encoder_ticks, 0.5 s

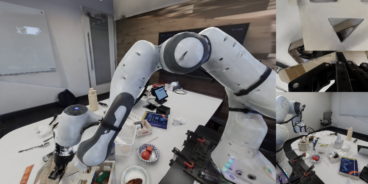R joints 37 55 5 -94 -18 169 14, 541 521 141, 25 23 -94, -66 75 1, 0. Camera 78 553 654, 62 -71 -34, -75 -67 3
2475,2675,2110,979,1843,3966,2213,0

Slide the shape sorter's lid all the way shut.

2480,2682,2101,975,1836,3996,2223,0
